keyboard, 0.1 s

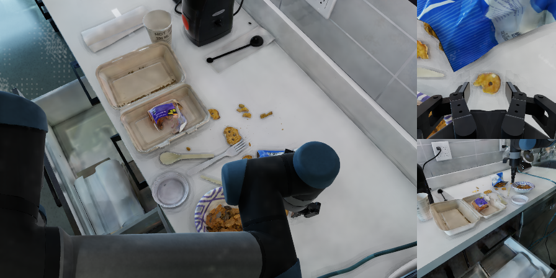R 181 783 213, 0 100 1, 94 0 -35, 52. Camera 815, 0 89 46, 100 0 0

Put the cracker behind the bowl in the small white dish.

> f1
